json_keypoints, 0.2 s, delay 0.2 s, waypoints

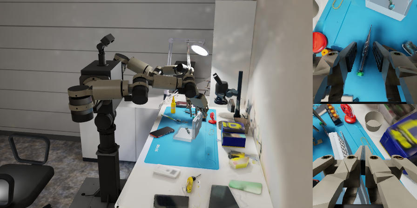R 635 -119 136, 34 47 -81, 81 -58 0, 0. L 574 87 48, 12 -55 -83, -98 -21 0, 28. Camera 518 -1775 800, -10 93 -34, 99 10 0
{"right": {"points": [594.1, -175.3, 233.1, 627.0, -112.7, 135.7, 643.2, -124.4, 135.7]}, "left": {"points": [560.0, 153.7, 146.9, 550.4, 82.4, 47.9, 597.7, 92.5, 47.8]}}

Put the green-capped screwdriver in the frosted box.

{"right": {"points": [594.2, -174.9, 233.1, 627.0, -112.4, 135.5, 643.2, -124.0, 135.6]}, "left": {"points": [559.4, 154.5, 121.8, 549.4, 83.2, 22.7, 597.5, 93.4, 22.7]}}
